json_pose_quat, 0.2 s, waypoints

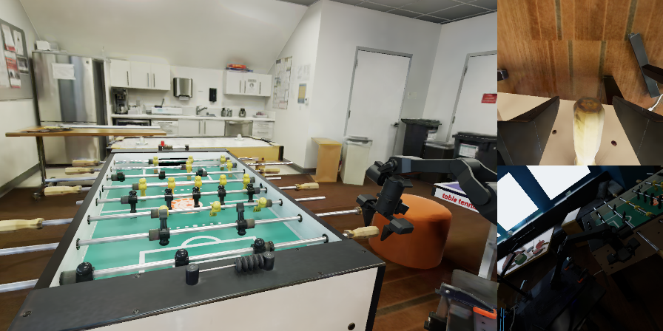R 405 -310 74, 17 -6 -98, -85 50 -18, 66. Camera 254 598 478, 59 -77 -24, -78 -62 6
{"arm": {"position": [0.405, -0.310, 0.074], "rotation": [0.060, -0.494, 0.865, -0.071], "gripper": 0.066}}

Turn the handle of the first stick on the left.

{"arm": {"position": [0.410, -0.298, 0.074], "rotation": [0.052, -0.492, 0.868, -0.051]}}
